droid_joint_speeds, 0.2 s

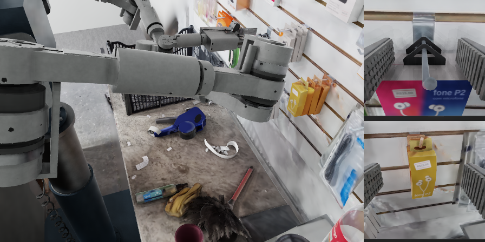R joints -17 82 6 -114 -5 127 106, 536 -210 507, 96 -21 -17, -21 -98 1, 74. L joints 21 93 -11 -75 18 87 -105, 664 70 487, 99 0 -11, 0 -100 3, 59. Camera 129 -697 968, 23 67 -70, 95 -32 0

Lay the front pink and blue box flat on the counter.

[0.00, 0.00, 0.00, 0.00, 0.00, 0.00, 0.00, 0.06, -0.01, -0.01, 0.00, -0.01, -0.01, 0.01, 0.01, 0.35]
